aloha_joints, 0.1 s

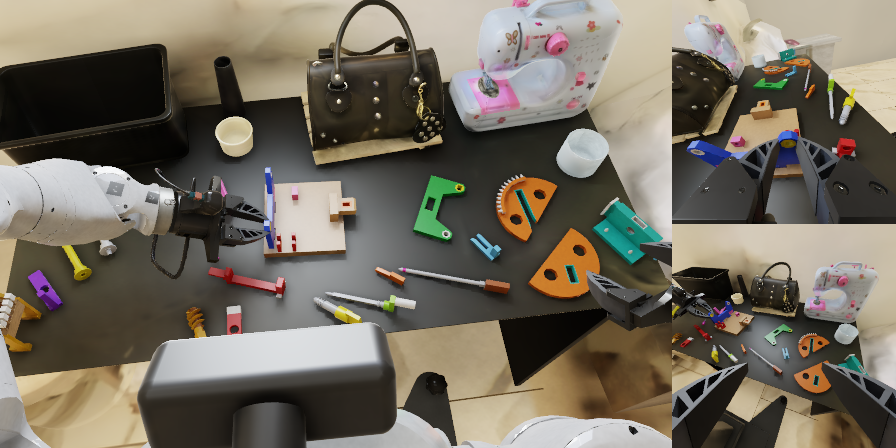R joints 11 57 -7 -130 56 32 48, 254 -409 276, 75 31 -59, 37 -93 -2, 89. L joints 173 65 -110 -70 -87 -45 -34, 462 66 84, 7 -86 -50, -99 2 -16, 27. Camera 0 -27 856, 51 -4 -86, -7 -100 0
[3.019, 1.129, -1.923, -1.229, -1.527, -0.788, -0.601, 0.30, 0.189, 1.001, -0.124, -2.262, 0.970, 0.562, 0.833, 1.00]

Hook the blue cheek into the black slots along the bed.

[3.030, 1.133, -1.926, -1.219, -1.528, -0.792, -0.599, 0.00, 0.189, 1.001, -0.124, -2.262, 0.970, 0.562, 0.833, 1.00]
